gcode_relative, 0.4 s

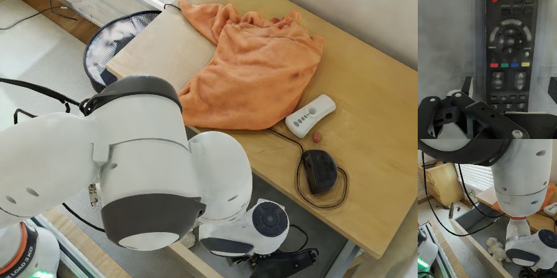R 365 -351 -215, 0 0 -100, -91 42 0, 88. Camera 131 -400 912, 33 28 -90, 65 -76 0

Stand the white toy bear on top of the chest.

G91 G1 X-3.2 Y64.5 Z46.9 A-5.1 B0.5 C4.4 S87.8
